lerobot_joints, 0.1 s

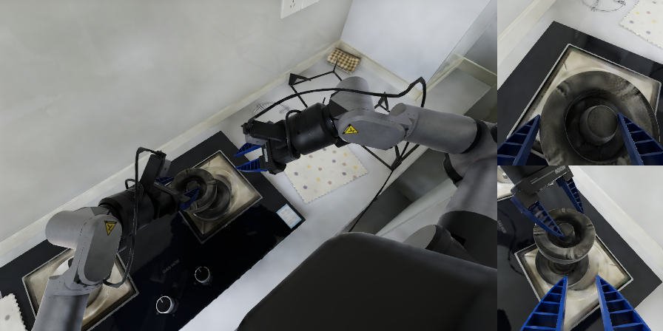R joints -14 -83 -2 -126 84 -51 68, 406 -184 187, 50 59 -64, 82 -55 13, 30. L joints -59 38 -37 -85 -99 -60 -70, 486 -46 102, 23 -73 -65, -90 -41 14, 80. Camera 138 11 741, 39 -32 -87, -63 -77 0
{"right_j1.pos": -13.7, "right_j2.pos": -83.3, "right_j3.pos": -2.4, "right_j4.pos": -126.2, "right_j5.pos": 83.9, "right_j6.pos": -50.5, "right_j7.pos": 67.7, "right_grip.pos": 29, "left_j1.pos": -59.2, "left_j2.pos": 38.0, "left_j3.pos": -37.2, "left_j4.pos": -85.5, "left_j5.pos": -99.1, "left_j6.pos": -59.9, "left_j7.pos": -70.0, "left_grip.pos": 78}

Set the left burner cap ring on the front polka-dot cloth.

{"right_j1.pos": -18.5, "right_j2.pos": -82.2, "right_j3.pos": 2.7, "right_j4.pos": -126.8, "right_j5.pos": 86.5, "right_j6.pos": -50.5, "right_j7.pos": 69.8, "right_grip.pos": 30, "left_j1.pos": -61.1, "left_j2.pos": 34.3, "left_j3.pos": -36.2, "left_j4.pos": -82.6, "left_j5.pos": -99.8, "left_j6.pos": -61.3, "left_j7.pos": -69.0, "left_grip.pos": 38}
